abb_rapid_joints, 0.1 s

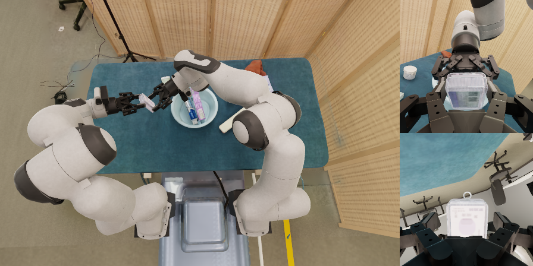R joints 4 35 27 -101 61 113 30, 470 231 213, -45 82 -35, -88 -32 36, 85. L joints 25 9 8 -135 -70 89 80, 468 272 250, 27 -94 -21, -88 -33 35, 57. Camera 17 3 1126, 31 0 -95, -3 -100 -1
T_ROB_R: MoveAbsJ [3.8,35.2,27.3,-101.4,61.2,112.7,29.9], vmax, fine, tool0;
T_ROB_R: g_MoveTo 84.7;
T_ROB_L: MoveAbsJ [24.6,8.7,8.4,-134.7,-69.9,88.6,79.8], vmax, fine, tool0;
T_ROB_L: g_MoveTo 56.8;

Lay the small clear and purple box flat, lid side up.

T_ROB_R: MoveAbsJ [3.9,34.8,27.6,-102.3,62.0,113.4,29.6], vmax, fine, tool0;
T_ROB_R: g_MoveTo 81.0;
T_ROB_L: g_MoveTo 16.9;
